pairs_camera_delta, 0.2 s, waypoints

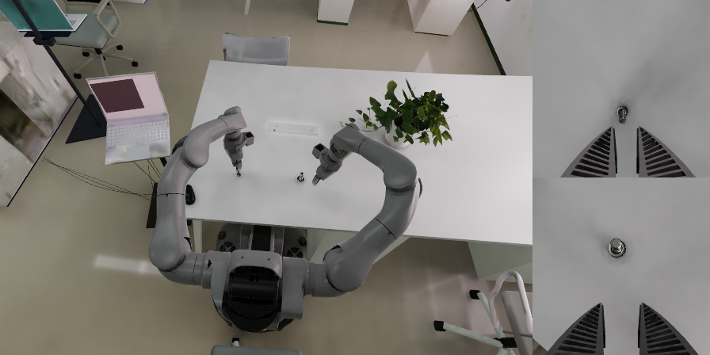R 247 15 1355, -10 41 91, 81 -49 31, 43. L -146 -53 1419, -3 52 86, 52 74 -43, 26. Camera 1293, 3 -51 -86

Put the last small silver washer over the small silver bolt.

R: position x=+0 y=+0 z=+0 | L: position x=-12 y=+2 z=-30 rotation rx=+0.0 ry=+0.0 rz=-0.5
